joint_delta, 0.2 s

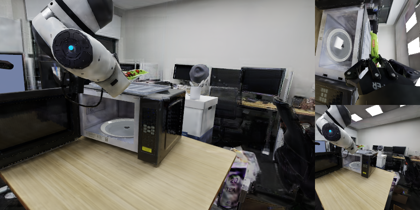R joints 2 -6 -29 -140 99 118 -44, 579 -85 314, 79 57 -22, 17 14 98, 27. Camera 144 -597 373, 78 57 -24, 60 -80 6

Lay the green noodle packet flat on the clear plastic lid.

R500515498500509493487473
